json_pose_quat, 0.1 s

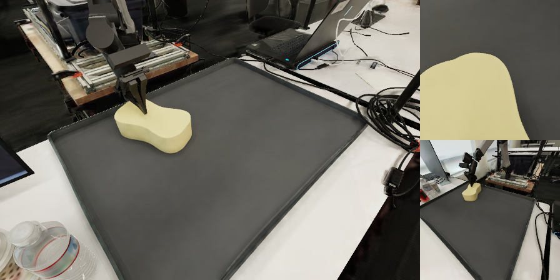R 430 -180 84, 70 4 -72, 3 -100 -3, 1. Camera 925 -359 465, -52 46 -72, 66 75 0
{"arm": {"position": [0.430, -0.180, 0.084], "rotation": [0.017, -0.926, -0.008, -0.377], "gripper": 0.001}}

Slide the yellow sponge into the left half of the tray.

{"arm": {"position": [0.438, -0.175, 0.115], "rotation": [0.026, -0.919, -0.037, -0.392], "gripper": 0.002}}
